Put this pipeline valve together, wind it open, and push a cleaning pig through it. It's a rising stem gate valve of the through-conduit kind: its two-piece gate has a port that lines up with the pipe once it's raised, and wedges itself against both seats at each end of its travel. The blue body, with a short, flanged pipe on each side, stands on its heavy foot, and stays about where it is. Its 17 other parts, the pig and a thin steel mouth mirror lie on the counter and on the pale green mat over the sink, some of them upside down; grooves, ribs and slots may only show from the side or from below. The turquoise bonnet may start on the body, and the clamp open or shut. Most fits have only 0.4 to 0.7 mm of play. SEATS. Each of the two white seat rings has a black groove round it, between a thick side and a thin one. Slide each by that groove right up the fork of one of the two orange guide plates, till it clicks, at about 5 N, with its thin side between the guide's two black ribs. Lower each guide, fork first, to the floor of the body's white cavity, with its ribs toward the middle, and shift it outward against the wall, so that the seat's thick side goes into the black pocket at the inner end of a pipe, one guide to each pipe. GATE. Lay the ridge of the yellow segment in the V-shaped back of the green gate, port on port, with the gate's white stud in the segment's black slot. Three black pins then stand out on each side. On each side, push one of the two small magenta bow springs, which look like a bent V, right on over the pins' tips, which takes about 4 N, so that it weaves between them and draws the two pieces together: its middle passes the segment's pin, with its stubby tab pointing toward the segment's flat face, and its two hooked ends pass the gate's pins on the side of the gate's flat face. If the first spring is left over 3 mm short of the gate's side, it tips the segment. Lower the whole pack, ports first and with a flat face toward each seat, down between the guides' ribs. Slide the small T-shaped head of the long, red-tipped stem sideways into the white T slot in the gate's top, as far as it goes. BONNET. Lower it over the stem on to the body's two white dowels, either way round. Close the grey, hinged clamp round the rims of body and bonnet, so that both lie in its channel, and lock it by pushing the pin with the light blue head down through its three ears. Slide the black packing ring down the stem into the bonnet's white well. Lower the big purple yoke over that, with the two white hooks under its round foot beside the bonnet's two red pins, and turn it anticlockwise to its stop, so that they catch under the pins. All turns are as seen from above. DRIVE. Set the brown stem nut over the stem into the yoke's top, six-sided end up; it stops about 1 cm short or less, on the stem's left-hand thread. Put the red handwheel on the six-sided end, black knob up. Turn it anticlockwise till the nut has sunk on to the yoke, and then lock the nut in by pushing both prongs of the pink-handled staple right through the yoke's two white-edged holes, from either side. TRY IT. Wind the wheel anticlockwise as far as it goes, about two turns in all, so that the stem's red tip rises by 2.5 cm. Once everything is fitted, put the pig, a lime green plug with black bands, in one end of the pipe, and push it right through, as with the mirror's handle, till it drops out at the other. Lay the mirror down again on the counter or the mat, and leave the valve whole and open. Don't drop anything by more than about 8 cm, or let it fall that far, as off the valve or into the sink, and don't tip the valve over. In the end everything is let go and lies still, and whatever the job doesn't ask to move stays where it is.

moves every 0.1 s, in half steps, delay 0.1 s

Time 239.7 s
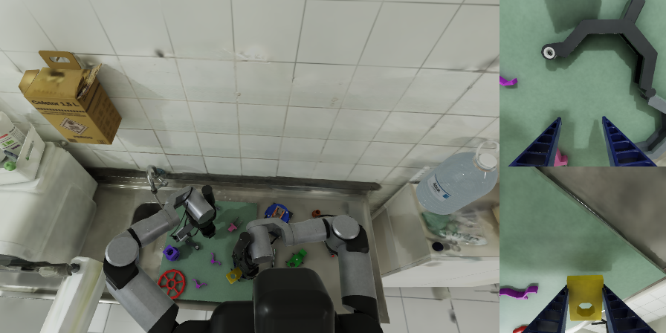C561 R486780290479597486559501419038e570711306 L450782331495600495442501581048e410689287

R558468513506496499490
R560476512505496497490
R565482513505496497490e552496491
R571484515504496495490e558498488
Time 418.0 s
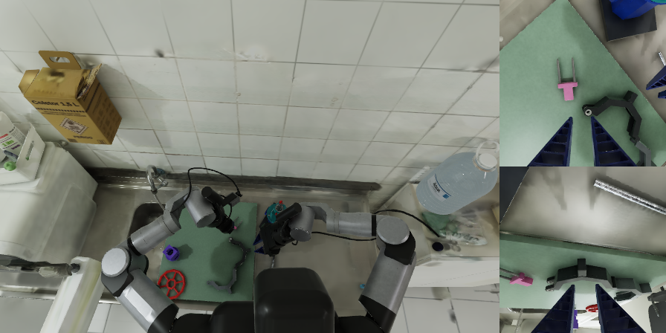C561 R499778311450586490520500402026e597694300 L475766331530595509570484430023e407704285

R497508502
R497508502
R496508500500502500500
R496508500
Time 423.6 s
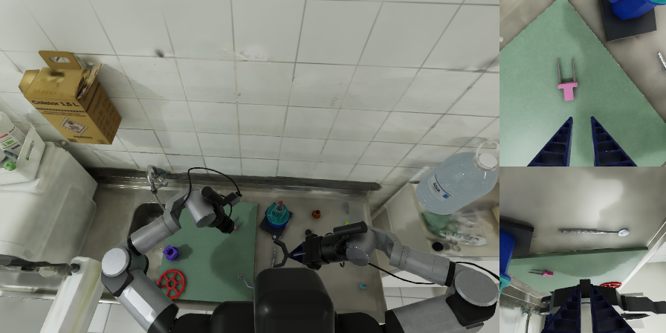C561 R536762301441581505488498401012e629682260 L475766331530595509570484430023e407704286

R540510518499508498490
R553516527500508496490
R564520535500510496490
R538512522501506497490
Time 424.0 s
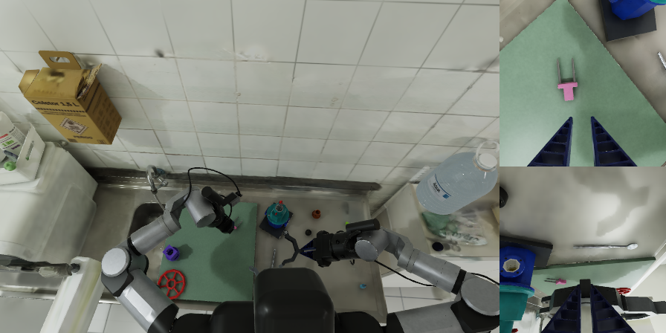C561 R546765306443582508484498401012e630681256 L475766331530595509570484430023e407704286

R533512529500506496490
R535516537499506494490
R537516541501506495490
R530514531501504495490
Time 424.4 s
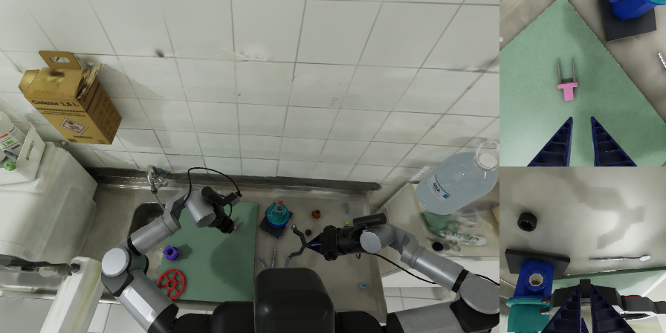C561 R553768312447584510480499402012e630682257 L475766331530595509570484430023e407704286

R517508518
R510506517
R509506520499502498490
R511506519
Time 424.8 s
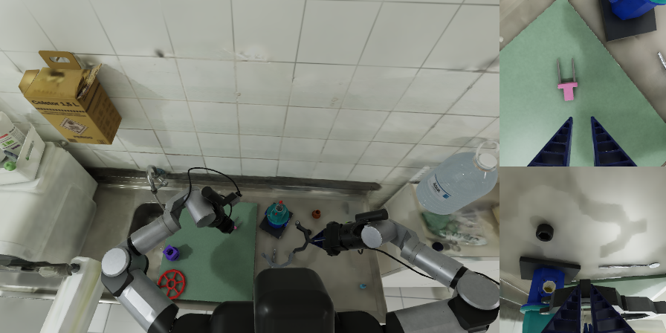C561 R556770316449585510479499402012e630682259 L475766331530595509570484430023e407704286

R510504517501502497490
R506502515
R504502511
R504502511
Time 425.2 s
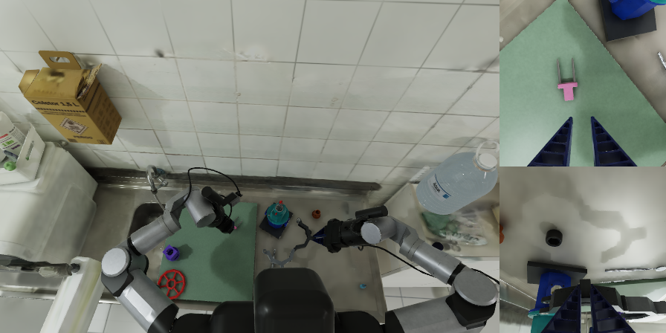C561 R558771318450586511479500402012e629683261 L475766331530595509570484430023e407704286

R504502511
R504502511501502497490
R502500508
hold
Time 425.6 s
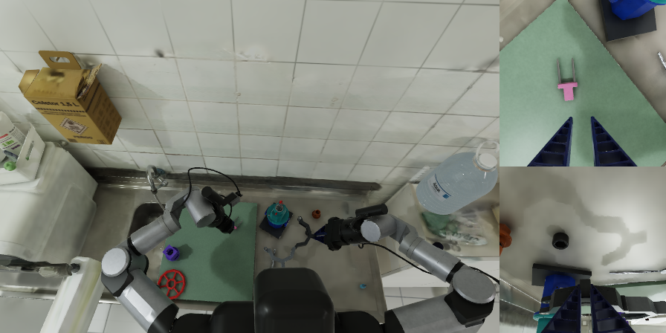C561 R559772320451587512478501402012e629684262 L475766331530595509570484430023e407704286

hold
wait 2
R486498529
R474496554
R484494544
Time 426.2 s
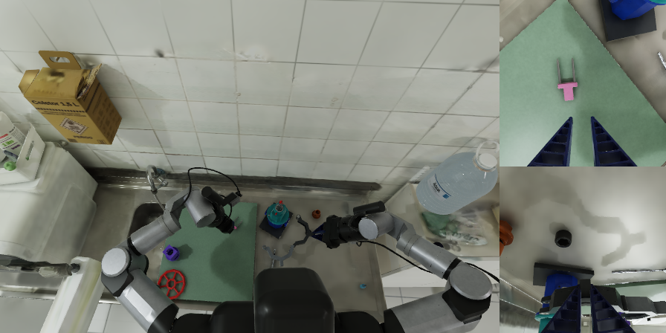C561 R556771325451587511478500402012e627685266 L475766331530595509570484430023e407704286

R485496543
R478500554
R470496564
R476496558
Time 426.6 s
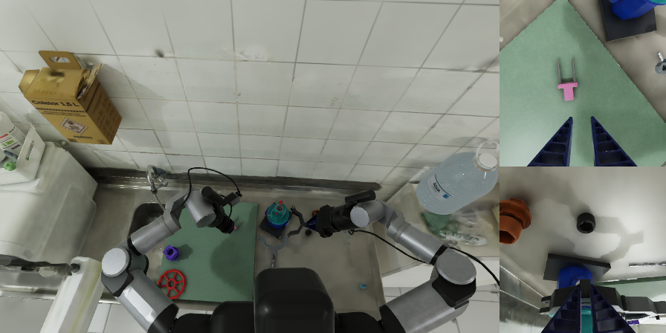C561 R551771335451587511478500402012e623688274 L475766331530595509570484430023e407704286

R483496539
R478498517
R471500505
R470500501
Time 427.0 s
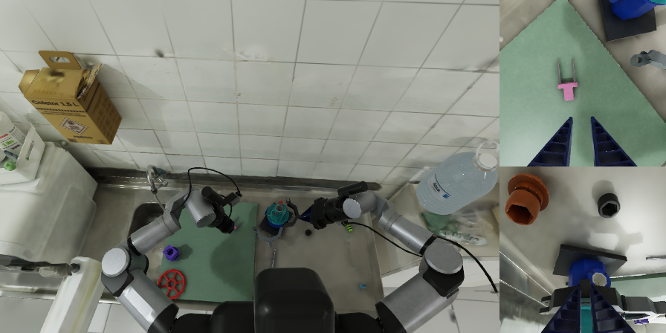C561 R546771340451587511478500403012e620689280 L475766331530595509570484430023e407704286

R480500502
R483500503
R485500502
R487500501
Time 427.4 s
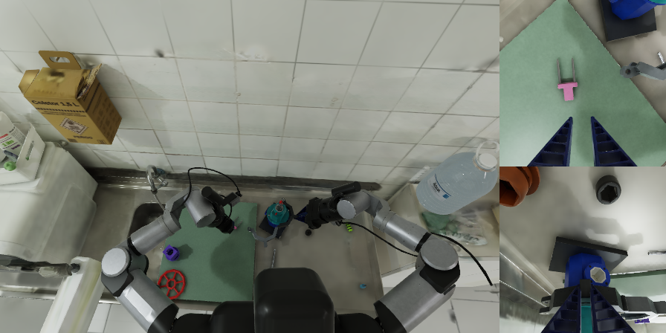C561 R542771340451587511478500403012e618690282 L475766331530595509570484430023e407704286

R489500502e498510504
R494500501e499510503
R493500500
R489500502
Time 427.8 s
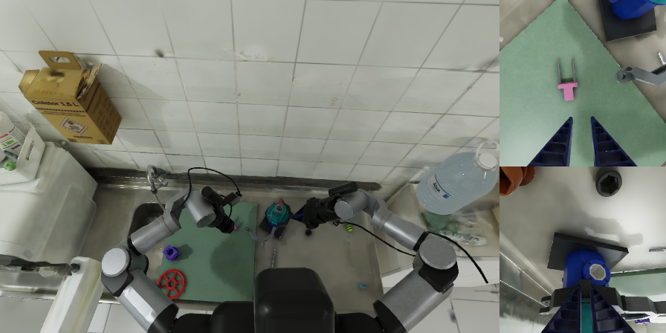C561 R541771340451587512478500403012e618690283 L475766331530595509570484430023e407704286

R489500502
R494500501
R494500501
R494500501
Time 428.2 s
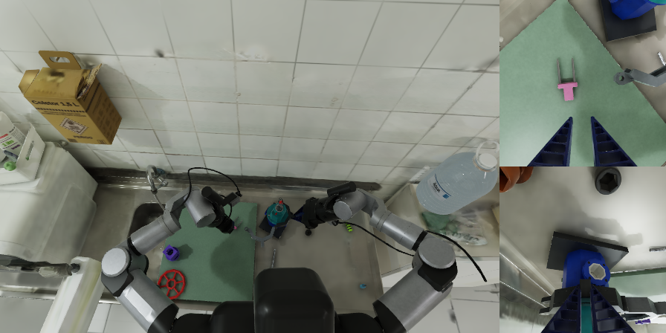C561 R540771340452587511478500403012e618690283 L475766331530595509570484430023e407704286

R494500501
R494500501
R494498501
R494498501
R494500501
R494500501
R494500501
R494500501
R494500501
R494498501
R494498501 L509498492503504501477
R494500501 L519496485504506502477
R494500501 L524494482504506502489
R494500501 L524496482504508502500
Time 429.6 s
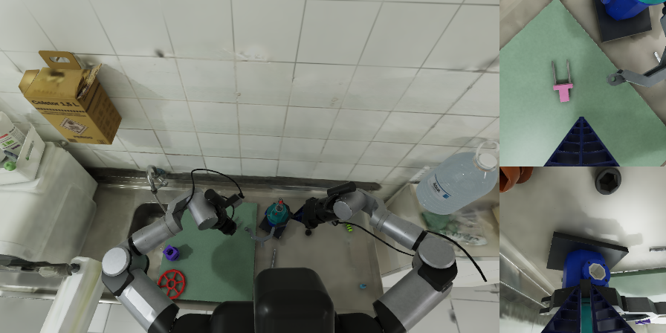C561 R540771340452587511478500403012e618690283 L478765328530595510568486428000e407703286

R494500501 L522496483504508502500
R494500501 L522496483502506503500
R494500501 L522494483502506503500
R494500501 L522494483503506501500
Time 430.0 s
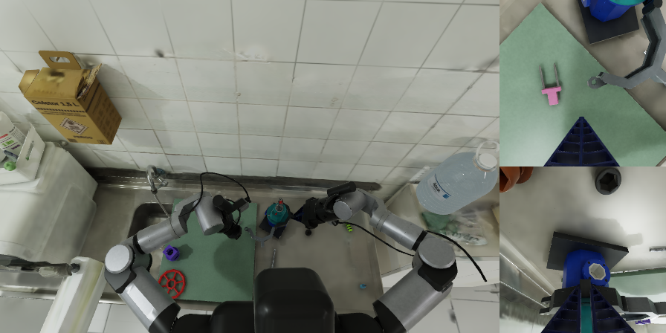C561 R540771340452587511478500403012e618690283 L483764325528595510565489425000e409703288

R494498501 L522494483503504501500
R494498501 L522492483503504501500
R494500501 L522492483504506502500
R494500501 L518496487504504502500
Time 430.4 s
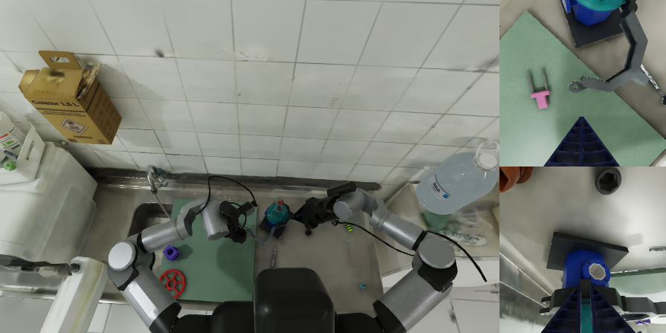C561 R540771340452587511478500403012e618690283 L488762322528595511563491423000e412703290

R494500501 L519496485501506502500
R494500501 L521496484501506502500
R494500501 L522496483504506502500
R494500501 L522498483504506502500
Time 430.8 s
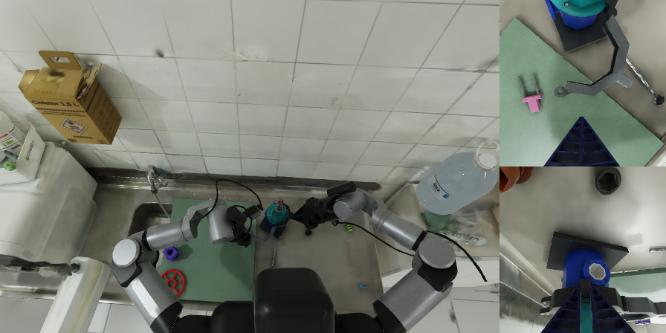C561 R540771340452587511478500403012e618690283 L492761319527595512560493420000e415703292

R494498501 L522498483e520510514
R494498501 L522496483503504501500e520508514
R494500501 L520496486503504501500
R494500501 L518504487504506502500
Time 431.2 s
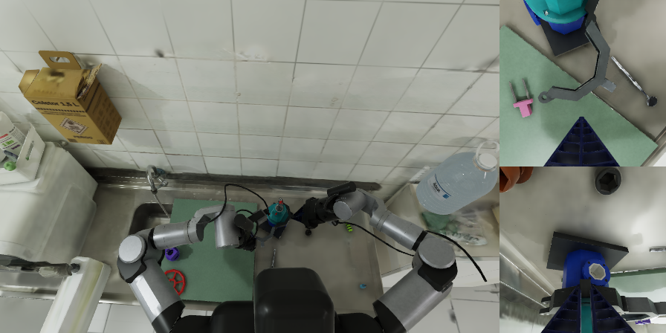C561 R540771340452587511478500403012e618690283 L497761316527595513558495418000e418704295

R494500501 L518510487504506502500
R494500501 L518512487502508503500
R494500501 L516512491502506503500
R494498501 L513510490504506502500
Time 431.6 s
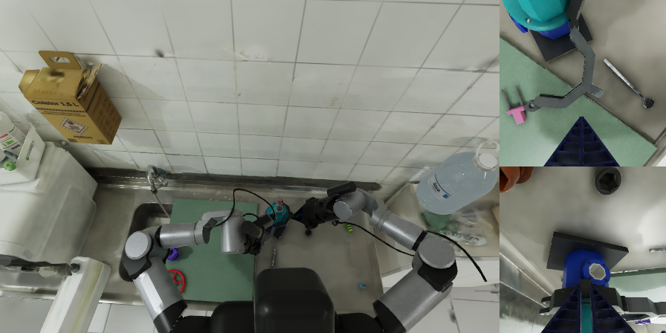C561 R540771340452587511478500403012e618690283 L500763314526596514554497416000e421704297

R494498501 L513510490503504501500
R494500501 L513508490503504501500
R494500501 L511508491501504502500
R494500501 L508506493
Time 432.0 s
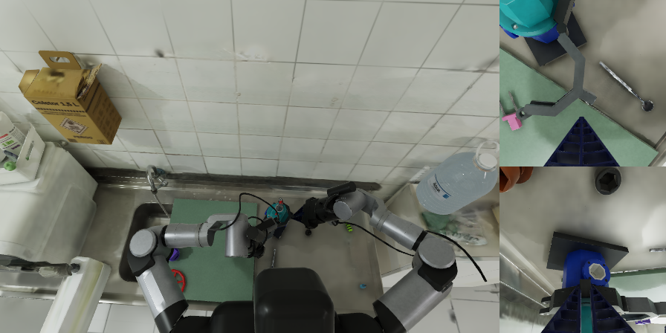C561 R540771340452587511478500403012e618690283 L503764312526595515551499414000e424705298

R494500501 L502508499
R494498501 L498510504
R494498501 L496510505
R494500501 L495510503
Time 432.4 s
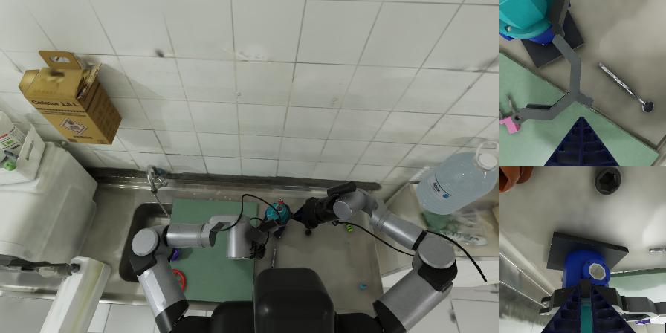C561 R540771340452587511478500403012e618690283 L503765312526596515551500414000e424706298

R494500501 L495510503
R494500501 L495510503
R494500501 L495510503
R494498501 L495510503
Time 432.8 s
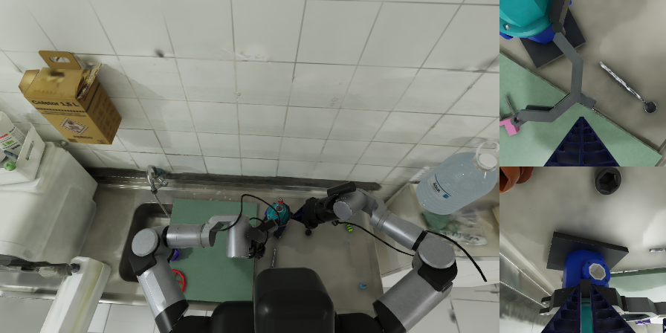C561 R540771340452587511478500403012e618690283 L503767312526596515551500414000e424707298

R494498501 L495508503
R494500501 L495508503
R494500501 L495510503
R494500501 L495510503
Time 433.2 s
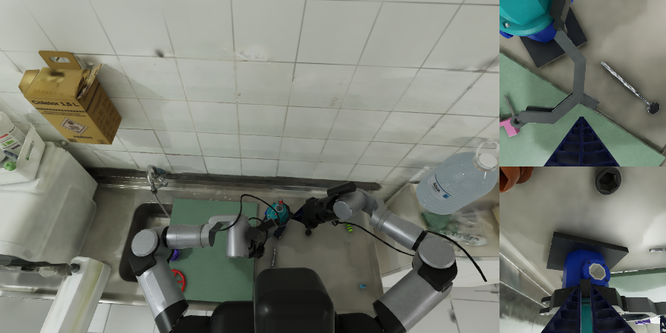C561 R540771340452587511478500403012e618690283 L502768313526596515551500414000e423707298

R494500501 L495508503
R494498501 L495508503
R494498501 L495508503
R494500501 L497506502
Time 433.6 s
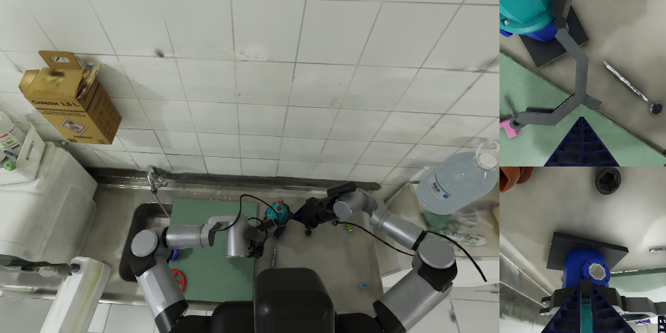C561 R540771340452587511478500403012e618690283 L502769313526596515551499414000e423708297

R494500501 L498504501
R494500501
R494500501
R494498501
R494498501
R494500501
R494500501
R494500501
R494498501
R494498501
R494500501
R494500501
R494500501 L493498511
R494498501 L487498521
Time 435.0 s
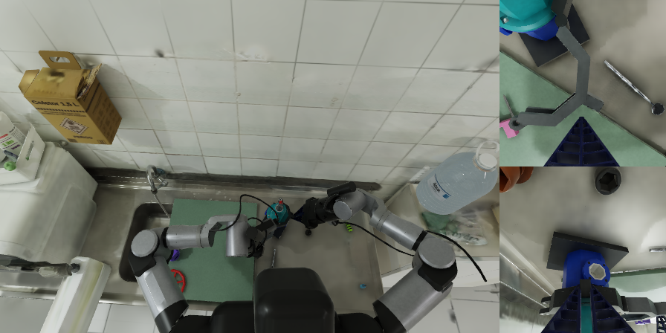C561 R540771340452587511478500403012e618690283 L501770314525596514551500414000e422708297

R494498501 L489498518
R494500501 L492498518
R494500501 L491498524
R494500501 L489498529
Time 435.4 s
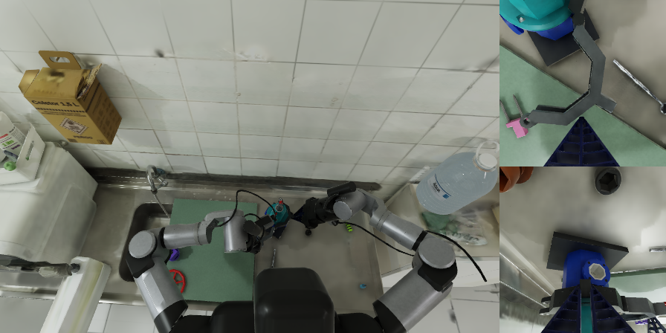C561 R540771340452587511478500403012e618690283 L499770318525596514551500414000e421708296

R494498501 L492498526
R494498501 L494496526
R494500501 L495496528
R494500501 L496496530502500499500
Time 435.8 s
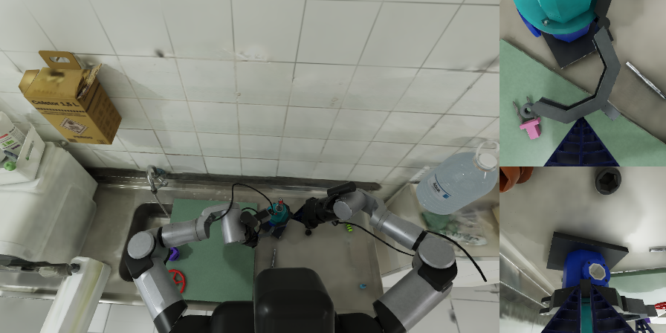C561 R540771340452587511478500403012e618690283 L497770324525596514551499414000e421708296

R494500501 L500496528
R494498501 L503496529
R494498501 L504496530
R494500501 L506496531
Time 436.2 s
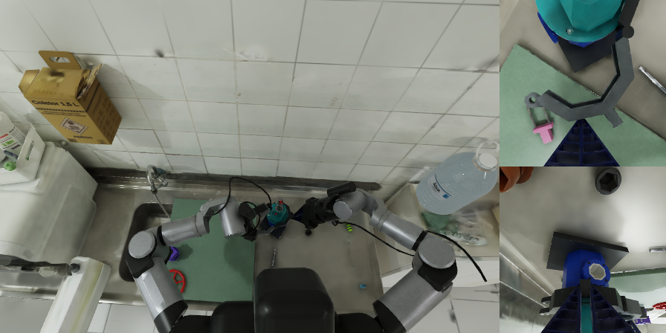C561 R540771340452587511478500403012e618690283 L497770330525596515551500414000e422708297

R494500501 L507496528
R494500501 L509498527e516510507
R494498501 L509498527e518512508
R494498501 L510498526
